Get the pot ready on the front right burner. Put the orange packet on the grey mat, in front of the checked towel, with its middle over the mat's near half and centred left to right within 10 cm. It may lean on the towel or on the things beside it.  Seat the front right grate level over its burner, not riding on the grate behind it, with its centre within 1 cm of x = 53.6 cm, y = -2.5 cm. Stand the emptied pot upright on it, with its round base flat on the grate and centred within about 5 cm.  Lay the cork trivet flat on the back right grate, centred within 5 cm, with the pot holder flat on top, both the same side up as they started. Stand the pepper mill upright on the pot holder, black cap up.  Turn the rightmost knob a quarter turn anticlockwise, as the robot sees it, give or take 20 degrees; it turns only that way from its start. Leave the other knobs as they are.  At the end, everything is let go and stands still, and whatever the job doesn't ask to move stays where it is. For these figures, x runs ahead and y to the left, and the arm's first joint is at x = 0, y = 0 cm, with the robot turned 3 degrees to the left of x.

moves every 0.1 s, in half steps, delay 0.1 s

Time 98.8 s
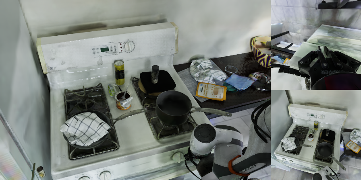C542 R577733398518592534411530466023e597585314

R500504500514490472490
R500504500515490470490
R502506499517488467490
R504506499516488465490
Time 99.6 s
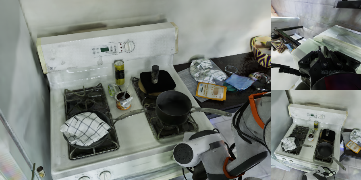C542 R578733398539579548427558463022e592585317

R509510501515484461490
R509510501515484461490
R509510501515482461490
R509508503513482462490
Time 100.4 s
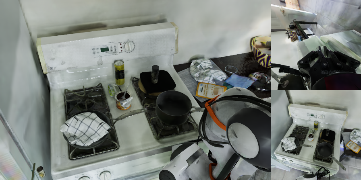C542 R579731398554554564459584463021e573585326

R504508511514484460490
R504508511512486460490
R502508512512486458490
R502508512510486459490
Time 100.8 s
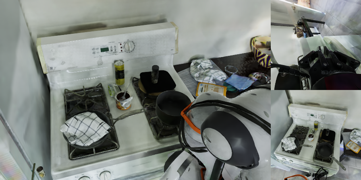C542 R579731399558541571477591466021e561588330

R500508513510486459490
R499508511510486461490
R499508511512486460490
R497506509511486463490
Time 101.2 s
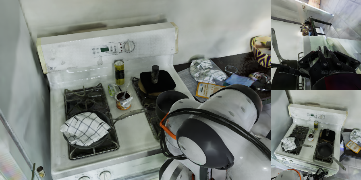C542 R579730399560528575495595469021e548593332

R496506508510488467490
R494504506510488473490
R492500507508490480490
R491502505506492485490
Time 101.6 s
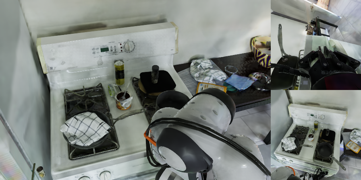C542 R580730399560517578509596472020e538599334

R491502505505492490490
R491502505504494492518
R491502505504494494518
R491502505504494494517
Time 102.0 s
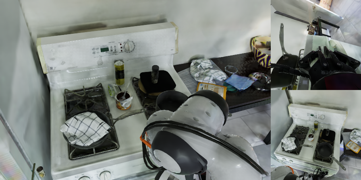C542 R579729399560514579512596474025e535601334

R498506501503496495508
R505510496
R508510498
R508508499
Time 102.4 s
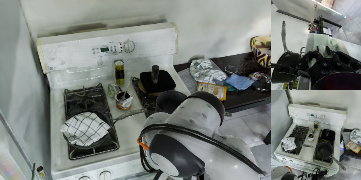C542 R577729400558512580515596475038e533602333

R506506500
R504502501
hold
hold
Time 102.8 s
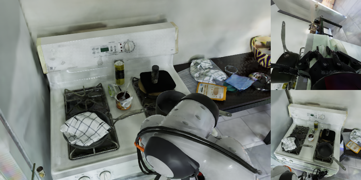C542 R578730400558511581516596476038e531604333

hold
R507496483
R515494463496500501500
R515490451
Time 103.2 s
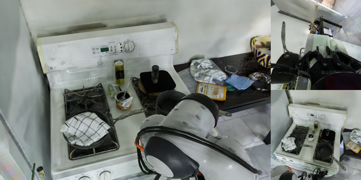C542 R579729400559511580515596476038e531603333

R514486441
R499482439
R486478439
R487480454
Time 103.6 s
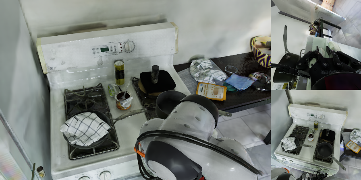C542 R580729393559511580516596475038e531603331

R492482469
R500482481
R506484487
R506484487
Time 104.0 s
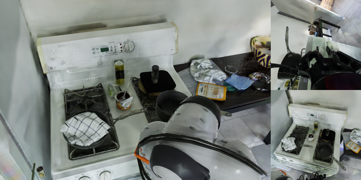C542 R578728390559512580514596475038e532601328

R506486487
R505486490
R502490493
R501494497
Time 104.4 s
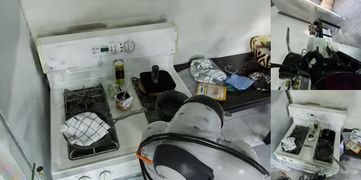C542 R578727389558512580515596475038e534599327

hold
hold
R503502501
R501504502
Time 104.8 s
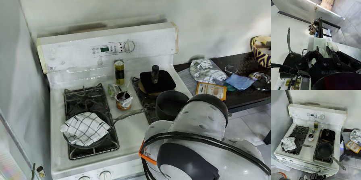C542 R578726388558512580515596475038e536598327

R501504502
hold
hold
R499502503
R499502503
R499502503
R499502503
R499502503
R499502503
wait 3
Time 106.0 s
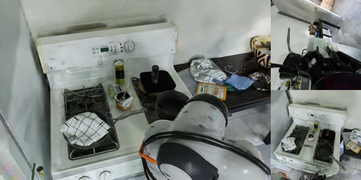C542 R579726388559512580515596474038e535598327

hold
hold
hold
hold
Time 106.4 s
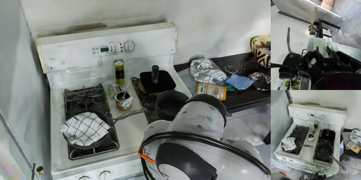C542 R579726389559512580515595474038e535599327

done
